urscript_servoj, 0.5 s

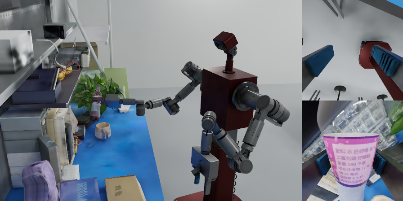R joints 129 -69 56 68 -51 -46 -54, 616 -541 244, 90 -43 0, -32 -68 -65, 58. L joints -123 -77 111 -116 -33 137 -39, 356 388 121, 3 0 -100, 2 -100 0, 74. Torso joints 111. Base. Camera 1010 1393 954, -36 -87 -34, -93 38 0
servoj([2.2506, -1.2056, 0.9789, 1.1847, -0.8903, -0.8037, -0.9477]) # right
rq_move(56) # right
servoj([-2.1455, -1.3433, 1.9412, -2.0256, -0.5754, 2.3994, -0.6855]) # left
rq_move(0) # left
set_torso([0.111])
set_base([0.000, 0.000, 0.0000])

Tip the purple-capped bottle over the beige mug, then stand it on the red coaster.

servoj([2.2593, -0.8193, 0.6622, 1.3181, -0.7127, -0.8922, -1.2645]) # right
rq_move(197) # right
set_base([0.000, 0.000, -0.0003])
